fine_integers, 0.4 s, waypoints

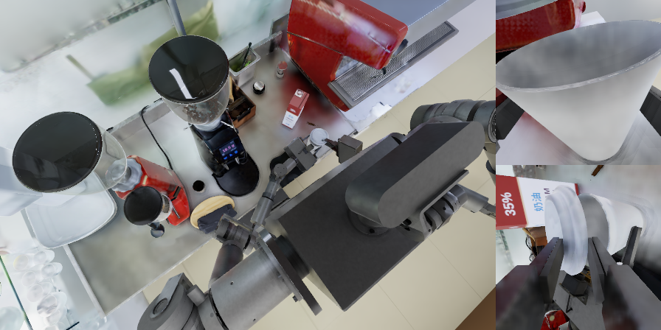R 179 -339 134, 84 9 -53, -53 -6 -85, 18. L 227 -328 61, 14 -97 -21, -97 -9 -22, 75. Camera 113 182 1038, 20 -16 -97, -58 -82 1
17916,-33931,13449,-16795,15048,-8346,1785,22730,-32761,6083,13586,-14784,13360,7456

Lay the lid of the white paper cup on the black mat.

17916,-33931,13449,-16795,15048,-8346,1592,22719,-32776,5355,13581,-14729,13350,7999
